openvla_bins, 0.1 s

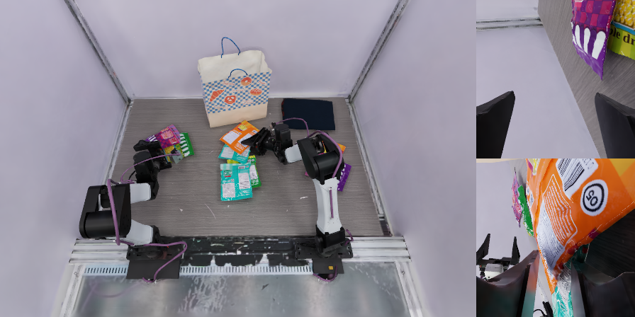R 34 -64 1114, -77 -25 59, 34 61 71, 30. L -375 -34 1023, -12 -63 77, 20 75 64, 85. Camera 972, -2 -50 -87

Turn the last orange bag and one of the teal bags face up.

130 128 127 128 128 128 0 128 123 119 129 133 122 244
